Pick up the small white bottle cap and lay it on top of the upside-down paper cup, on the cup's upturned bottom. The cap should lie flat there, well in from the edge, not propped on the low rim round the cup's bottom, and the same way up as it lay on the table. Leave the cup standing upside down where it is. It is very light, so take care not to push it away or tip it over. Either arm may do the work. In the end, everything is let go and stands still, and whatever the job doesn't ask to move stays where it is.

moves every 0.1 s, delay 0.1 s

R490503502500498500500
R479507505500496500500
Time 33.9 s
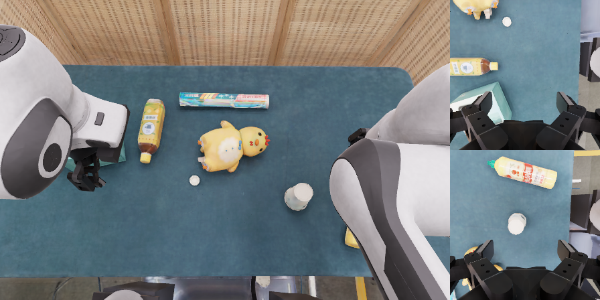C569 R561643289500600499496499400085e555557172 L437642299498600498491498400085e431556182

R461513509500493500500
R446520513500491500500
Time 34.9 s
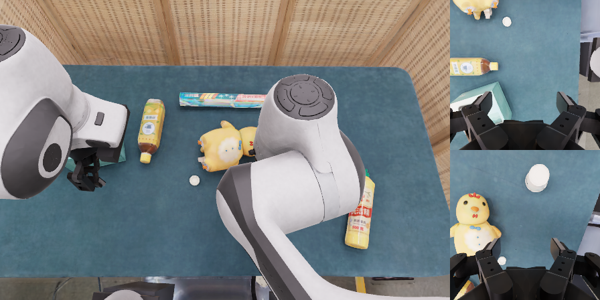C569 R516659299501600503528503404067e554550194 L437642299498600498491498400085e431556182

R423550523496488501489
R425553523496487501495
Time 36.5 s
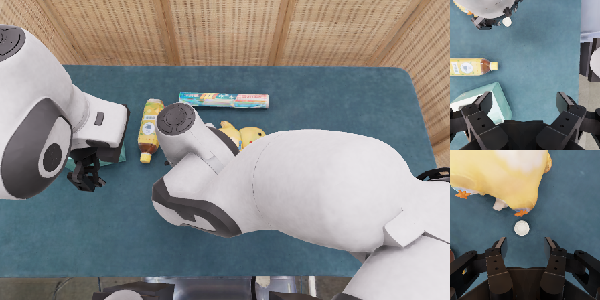C569 R476696309500600500554501416051e539559245 L437642299498600498491498400085e431556182

R497508503
R497507502
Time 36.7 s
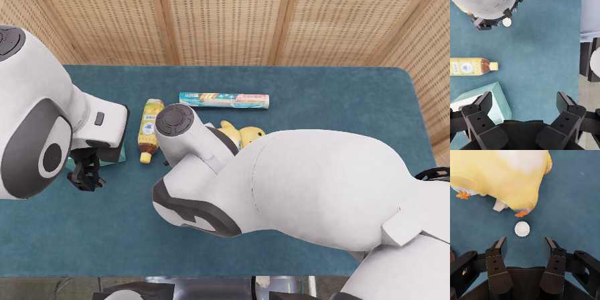C569 R476697309500600501554500416051e539560245 L437642299498600498491498400085e431556182

R498505502
R499502501
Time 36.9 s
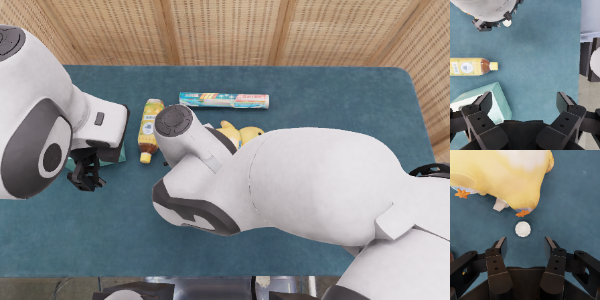C569 R475699309500600500554500416051e538560246 L437642299498600498491498400085e431556182

hold
R501498500
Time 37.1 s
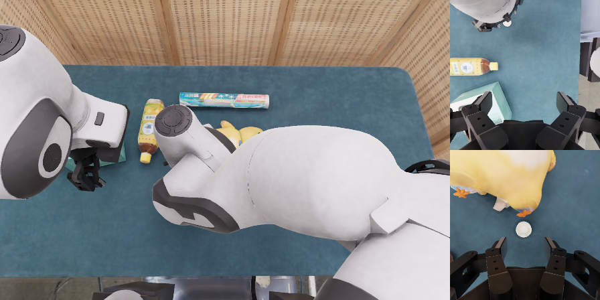C569 R475699310500600500554500416051e538561247 L437642299498600498491498400085e431556182

R501498500
R501498499
R501498499
R501498499
R501498499
R501498499
R501498499
R501498499
R501498499
R501498499
R501498499
R501498499
R501498499
R502507501
R502517503
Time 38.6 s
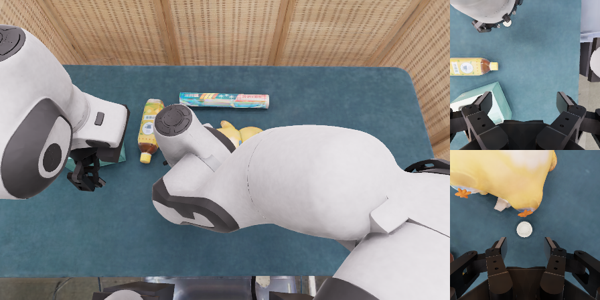C569 R475699310500600500554500416051e538561247 L437642299498600498491498400085e431556182

R502526503
R501536502
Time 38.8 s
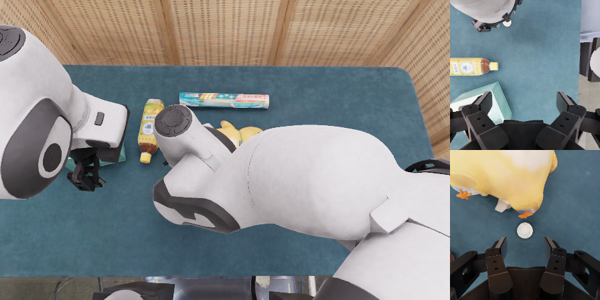C569 R476700310500600502554501416051e538561247 L437642299498600498491498400085e431556182

R499541500
R498542500
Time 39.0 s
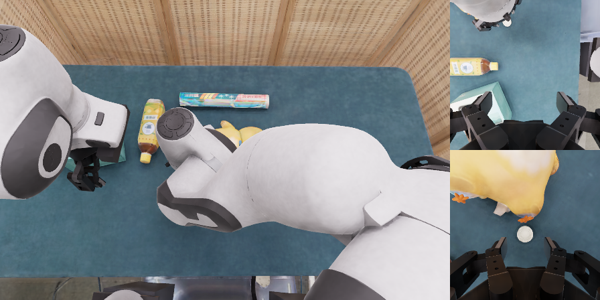C569 R477703311501600502554501416051e537562249 L437642299498600498491498400085e431556182

R497537500
R496531501
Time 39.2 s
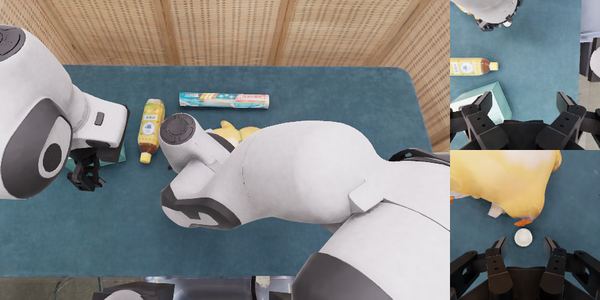C569 R477708310500600501554501416051e536564252 L437642299498600498491498400085e431556182

R496522503
R495515505
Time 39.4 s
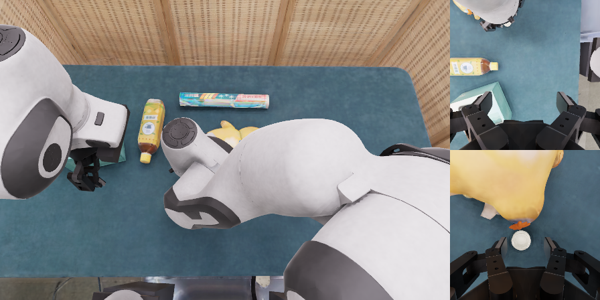C569 R477711309500600501554501416051e535566253 L437642299498600498491498400085e431556182

R495512506
R495510506
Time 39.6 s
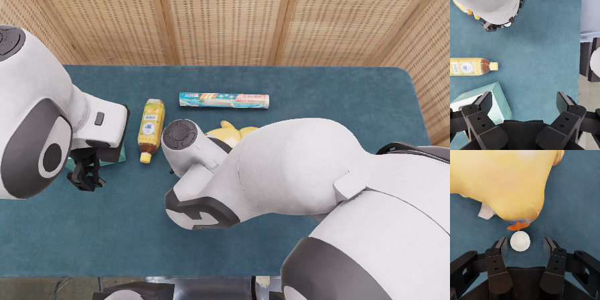C569 R477711309500600501554501416051e535566254 L437642299498600498491498400085e431556182

R496511505
R496511504
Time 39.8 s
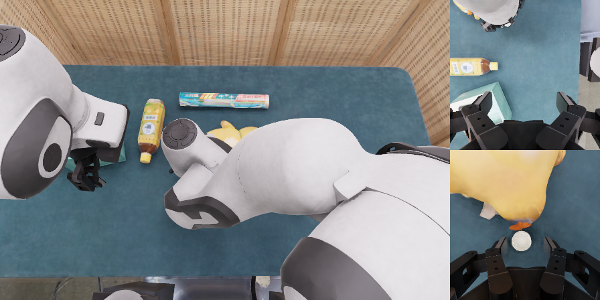C569 R477711310500600501554501416051e535566254 L437642299498600498491498400085e431556182

R497511504499501500493
R497509503499501500493
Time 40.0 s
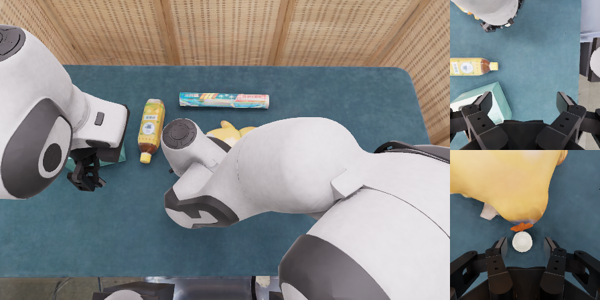C569 R476713310500600501554500416050e534567255 L437642299498600498491498400085e431556182

R498506502499500500460
R499502501500500500460
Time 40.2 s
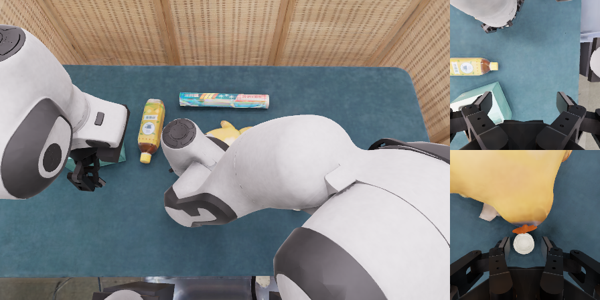C569 R476714310500600500554500416043e534568256 L437642299498600498491498400085e431556182

R500499500500500500460
R501497500500500500473
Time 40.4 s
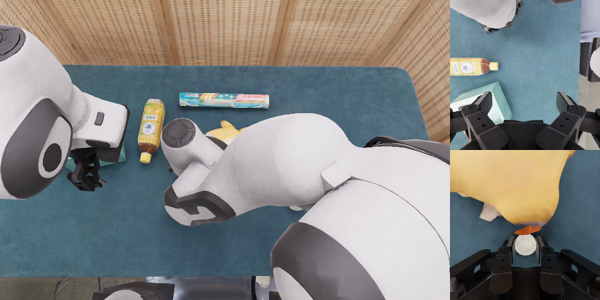C569 R475715311500600500554500416027e534569257 L437642299498600498491498400085e431556182

R501491499500500500473
R501484499500500500473
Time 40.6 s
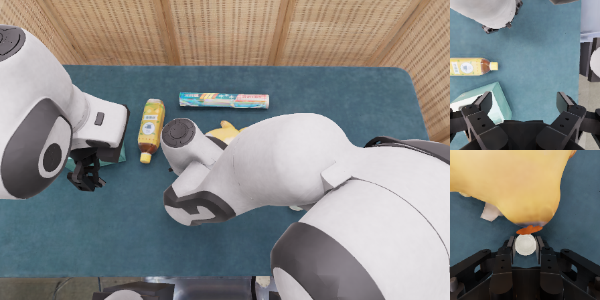C569 R475715311500600500554500416027e534569257 L437642299498600498491498400085e431556182

R501466499
R502449497
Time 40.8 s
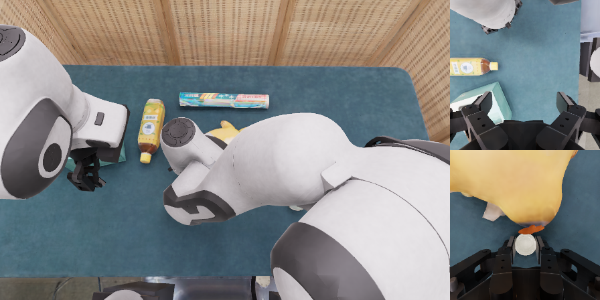C569 R475714312500600501554501416027e534568256 L437642299498600498491498400085e431556182

R511426493
R520409490
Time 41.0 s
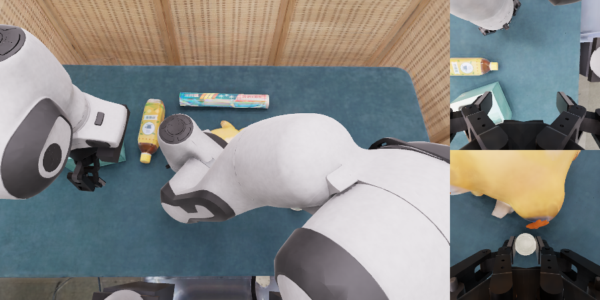C569 R474707313500600501552501415027e536565253 L437642299498600498491498400085e431556182

R548417483
R574433475
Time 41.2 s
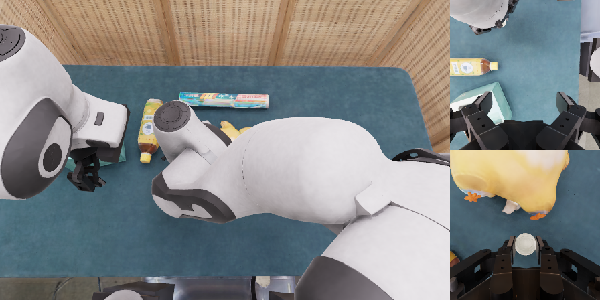C569 R475694314499600501552501415027e539560246 L437642299498600498491498400085e431556182

R595460467
R605479463
